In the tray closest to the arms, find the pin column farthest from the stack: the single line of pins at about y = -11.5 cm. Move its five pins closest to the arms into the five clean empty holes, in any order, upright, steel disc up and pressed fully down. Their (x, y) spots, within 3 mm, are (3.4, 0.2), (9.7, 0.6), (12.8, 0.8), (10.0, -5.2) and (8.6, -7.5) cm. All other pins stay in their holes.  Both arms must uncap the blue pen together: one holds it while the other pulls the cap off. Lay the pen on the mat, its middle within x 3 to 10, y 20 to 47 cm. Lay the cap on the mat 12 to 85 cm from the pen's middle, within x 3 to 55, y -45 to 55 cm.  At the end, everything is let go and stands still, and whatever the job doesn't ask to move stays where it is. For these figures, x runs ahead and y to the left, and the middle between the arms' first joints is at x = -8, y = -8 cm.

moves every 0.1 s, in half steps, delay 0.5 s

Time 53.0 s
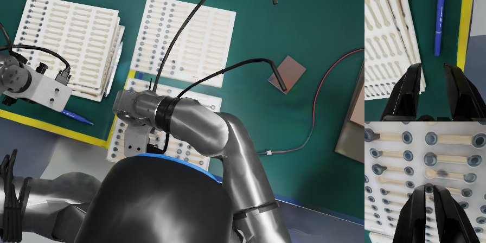C581 R486672274525596490406527521008e512606261 L424648288491600504462500408024e423582247

R495506497500502506492
R497506497501502512492
R499506496503502518492
R499508496505500526492
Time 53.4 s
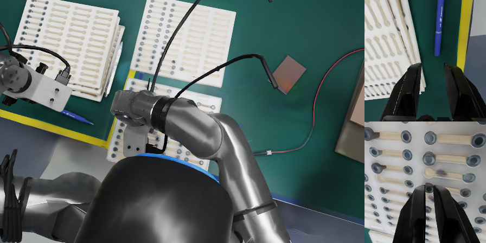C581 R486672274526596490406528520008e510605261 L424648288491600504462500408024e423582247

R501506496506500530492
R501506498509498533492
R503506497509498533492
R501504498506498521492
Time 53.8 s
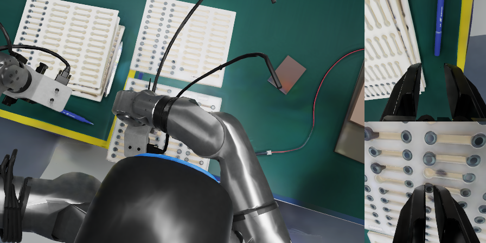C581 R486672274523597490405525521008e512604262 L424648288491600504462500408024e423582247

R501504498502500508492
R501504498
R501504498
R501504498
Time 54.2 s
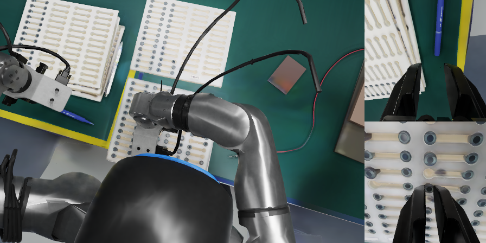C581 R486672274504600494403506522008e520601264 L424648288491600504462500408024e423582247

R501504498
R501504498
R501504498
R501504498500500500514
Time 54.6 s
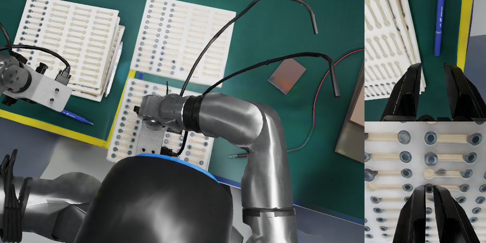C581 R486672274498600495402499522008e524600265 L424648288491600504462500408024e423582247

R501504498500500500507
R503504497
R507504496
R505504497
R505504497
R505504497
R505498497
R505492497
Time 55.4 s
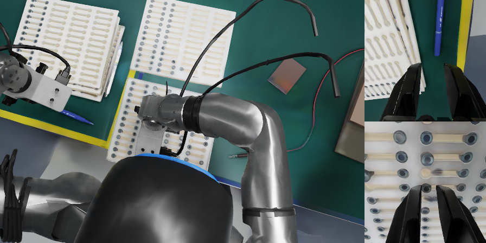C581 R485672274496600496402497522015e524600265 L424648288491600504462500408024e423582247

R505482497
R502474501
R530476473497502503500
R561484440493502504500
R584488418488500503500
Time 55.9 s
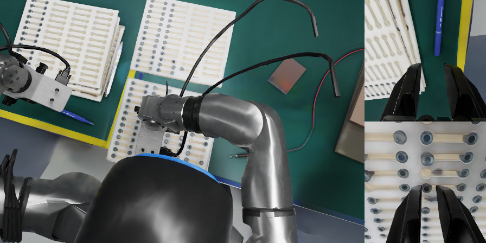C581 R486672274497600496402498522015e524600265 L424648288491600504462500408024e423582247

R588492409488496501500
R588492411490496503500e587486477
R590494410492496502500e587490469
R554504440494496502500
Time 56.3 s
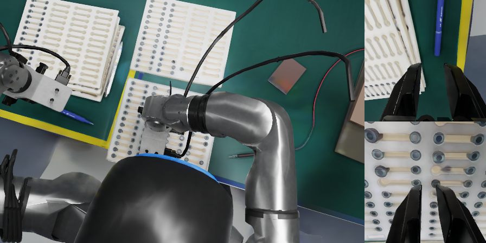C581 R490669272498600495403499523015e528597265 L424648288491600504462500408024e423582247

R522516467496494501500
R501518489
R501514498
R502506499
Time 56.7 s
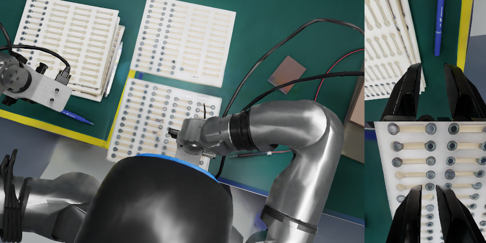C581 R506667258496599489403499525015e542593262 L424648288491600504462500408024e423582247

hold
hold
hold
R500504500
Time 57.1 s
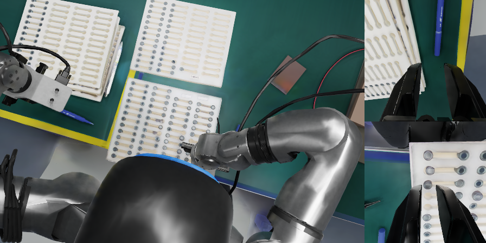C581 R511669252496599487403499523015e547594260 L424648288491600504462500408024e423582247

R500510500
R500514500
R502514499
R502508501
R500504500
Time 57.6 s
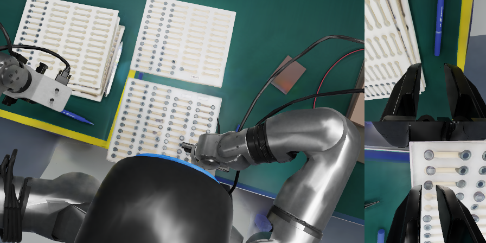C581 R511670252496599487403499523015e547595260 L424648288491600504462500408024e423582247

hold
hold
hold
hold
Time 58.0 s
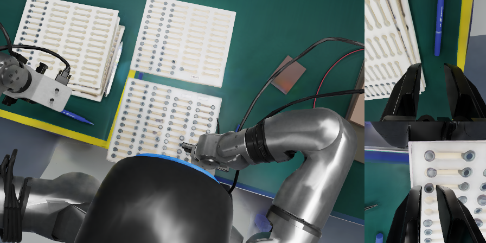C581 R511672252496599487403499523015e547596261 L424648288491600504462500408024e423582247

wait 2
R499500498
R499496498
R499496498
R501496498
R501498498
R499502498
R500504500
R500506500
hold
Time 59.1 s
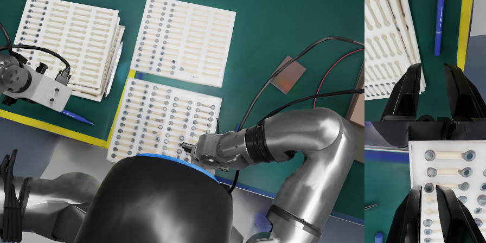C581 R511672252496599487403499522015e547596261 L424648288491600504462500408024e423582247

hold
hold
hold
hold
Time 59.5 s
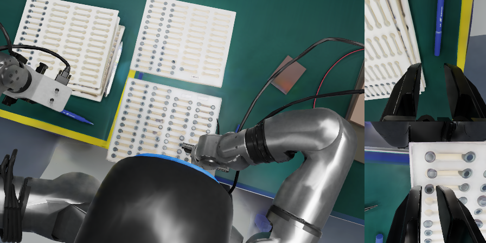C581 R511672252496599487403499522015e547596261 L424648288491600504462500408024e423582247

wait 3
R499502498500500500485
R499500498500500500485
R499500498500500500492
R501502498499500498492
R501502498499500498492
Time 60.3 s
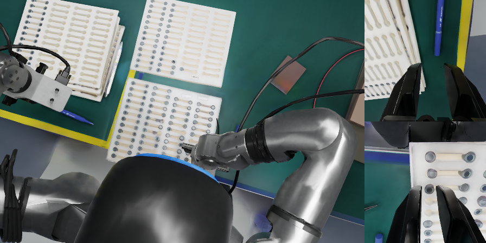C581 R511672252496599487402499522015e547596261 L424648288491600504462500408024e423582247

hold
hold
hold
R501498498
R499494498
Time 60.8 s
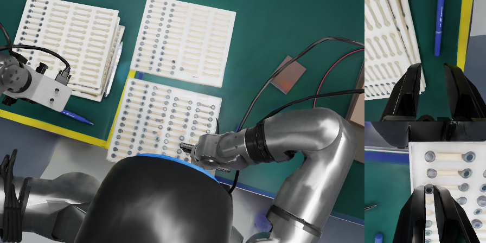C581 R511672252496599487402499522008e547596261 L424648288491600504462500408024e423582247

R499488498
R500482500
R500476500
R499474498
R480476532496500485492
R461478570492500469492
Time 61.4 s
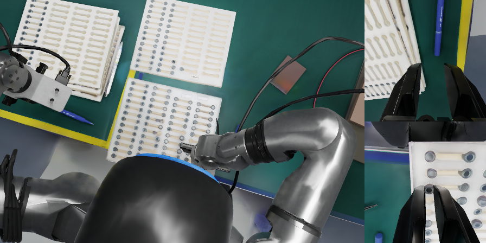C581 R511672252496599487402499522008e547596261 L424648288491600504462500408024e423582247

R446490599490502461492
R444498610489508459492
R460506577493508475492
R478512543497508490492
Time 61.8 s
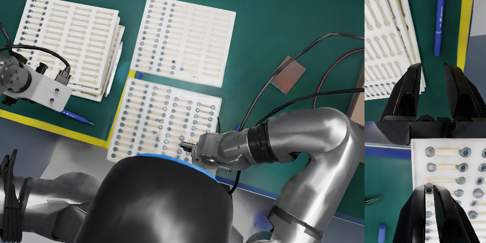C581 R511668253498599488402501522008e545594261 L424648288491600504462500408024e423582247

R498508515500508500492
R495508505
R499502504
R499500504
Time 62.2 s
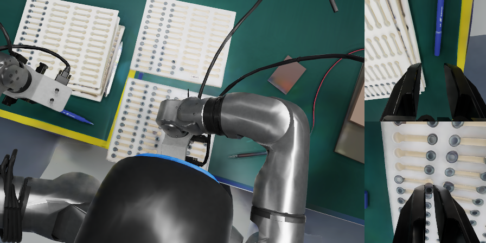C581 R503669267521596482405524518008e530596265 L424648288491600504462500408024e423582247

hold
hold
hold
hold
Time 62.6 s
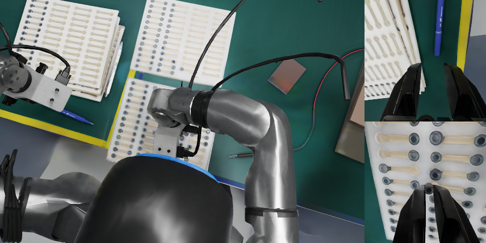C581 R501671270523595481406527521008e526600265 L424648288491600504462500408024e423582247

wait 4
R496502501
R496506501
R494508500
R495508497
R497506497
R498504499
R496504499
R496504499
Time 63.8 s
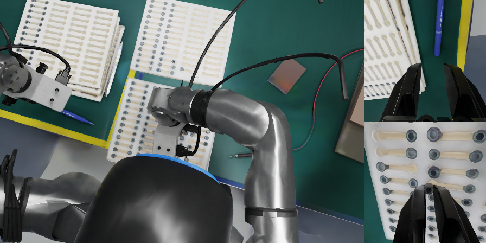C581 R501671271522596481406526522008e526600265 L424648288491600504462500408024e423582247

R495504497
R495504497
R495506497
R493506498
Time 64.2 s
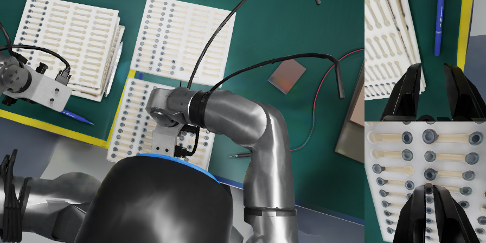C581 R500672271522596481406526522008e525601265 L424648288491600504462500408024e423582247

R495506497
R495508497499500504492
R497508497501500512493
R499508496503500518492
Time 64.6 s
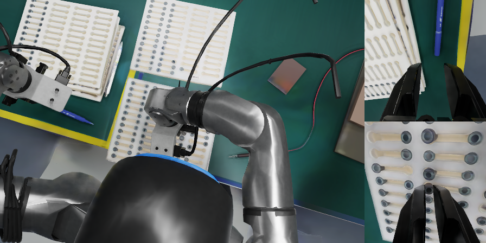C581 R500672271523595481406527521008e524601265 L424648288491600504462500408024e423582247

R499508496505498526492
R501506498507498527492
R501506498509498533492
R501506498509498533492
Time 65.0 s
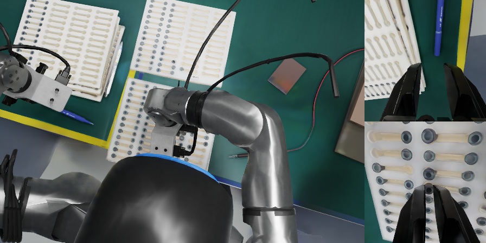C581 R500672271523595481406527521008e525601265 L424648288491600504462500408024e423582247

R501504498506498521492
R501504498503498510492
R501504498
R501504498
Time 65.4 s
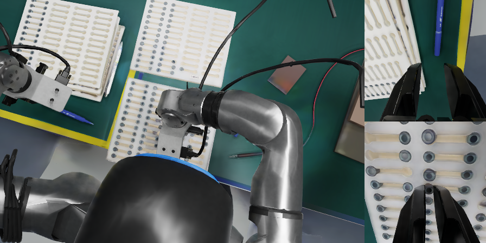C581 R500672271508598483403511522008e531600265 L424648288491600504462500408024e423582247

R501504498
R501506498
R501504498
R501504498
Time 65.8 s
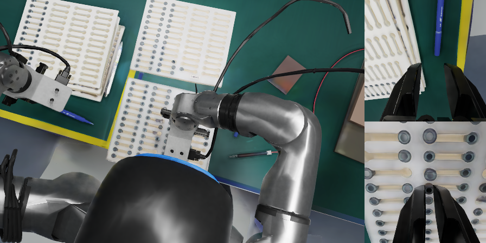C581 R500672271496599487403499523008e537599264 L424648288491600504462500408024e423582247

R501504498500498500514
R501504498500498500506
R501504498
R507504496
R505504497
R505504497
R503504497
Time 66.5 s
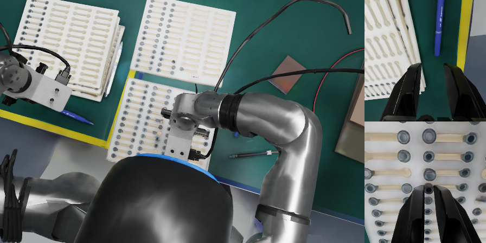C581 R500672271494599487403497522013e537599264 L424648288491600504462500408024e423582247

R503498497
R503492497
R503482497
R500474500
R517476454492500502500
R533482406483502505500
R547486372477500506500
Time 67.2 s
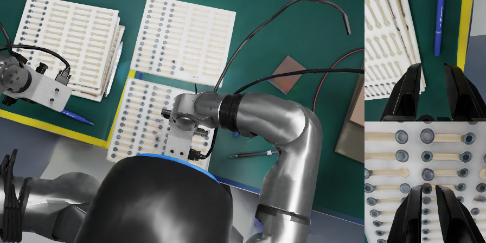C581 R500672271495599487402498522014e537599264 L424648288491600504462500408024e423582247

R547488364475498507500
R529502407483496505500e542512481
R512514451490496503500e520524491
R501518487
